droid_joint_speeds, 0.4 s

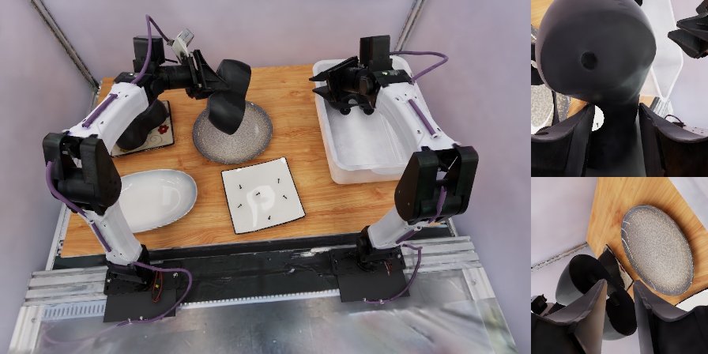R joints 2 89 78 -27 -19 74, 433 -204 247, 72 35 -59, -52 -29 -81, 28. L joints -14 107 92 -16 49 -34, 437 55 251, 37 -87 -34, -37 -47 80, 39. Camera -166 -18 847, 47 -3 -88, -8 -100 -1

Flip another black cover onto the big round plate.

[0.01, 0.26, 0.41, -0.53, 0.58, 0.10, 0.68, -0.16, 0.26, 0.47, -0.60, -0.42, 0.70, 1.00]
